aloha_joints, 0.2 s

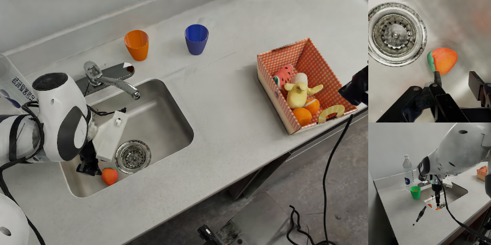R joints 58 67 -63 -109 69 110 -78, 548 25 -37, -20 7 -98, -62 77 18, 43. Camera 197 -2 769, 34 -28 -90, -63 -78 0
[1.008, 1.161, -1.092, -1.900, 1.201, 1.924, -1.363, 0.49]

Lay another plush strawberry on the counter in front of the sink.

[0.968, 1.190, -1.089, -1.838, 1.176, 1.894, -1.347, 0.49]
